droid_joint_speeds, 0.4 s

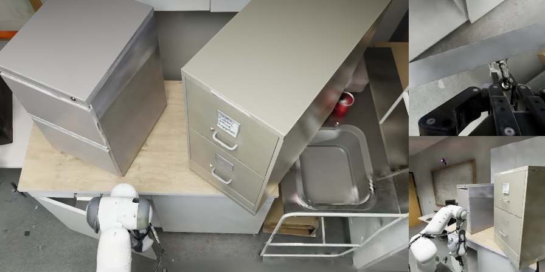R joints -6 47 8 -137 -137 158 -7, 346 30 -218, 22 -16 -96, -61 -80 0, 13. Camera -115 -304 1752, 47 0 -88, 0 -100 0

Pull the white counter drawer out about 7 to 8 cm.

[0.00, -0.23, 0.04, -0.22, 0.03, 0.00, 0.03, 0.49]
